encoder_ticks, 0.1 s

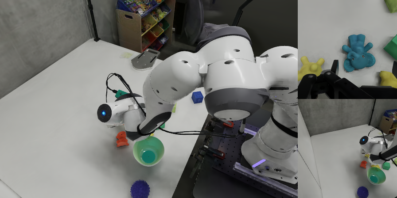R joints 39 51 -25 -104 -23 136 -51, 590 42 94, -1 -61 -79, -100 0 1, 88. Camera 257 523 892, 32 -58 -75, -88 -47 0
2490,2631,1764,867,1789,3592,1471,88

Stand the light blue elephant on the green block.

2493,2665,1756,891,1781,3584,1489,87
